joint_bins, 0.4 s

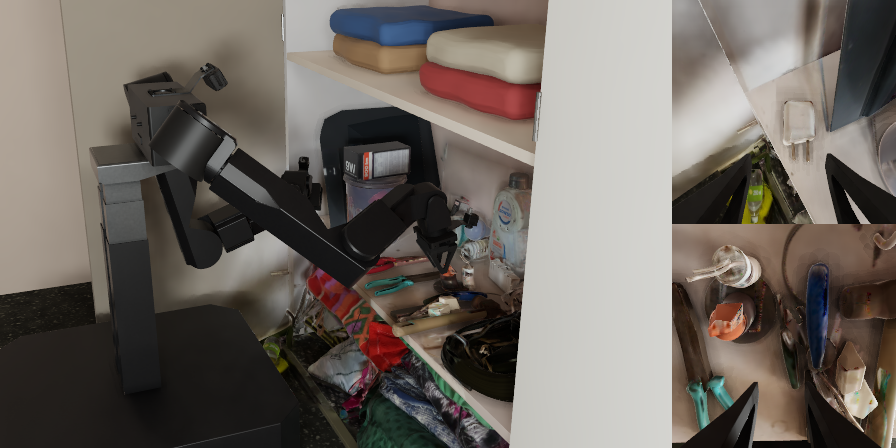R joints -50 21 51 -74 -46 -41 85, 557 -179 87, 21 2 -98, -7 -100 -4, 35. L joints 14 2 -2 96 -33 57 -77, 419 329 88, 39 66 -64, 87 -50 1, 58. Camera -297 -1645 802, 36 87 -34, 93 -38 0

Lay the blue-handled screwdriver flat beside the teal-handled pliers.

123 134 136 137 115 136 115 91 128 133 134 129 128 122 133 150
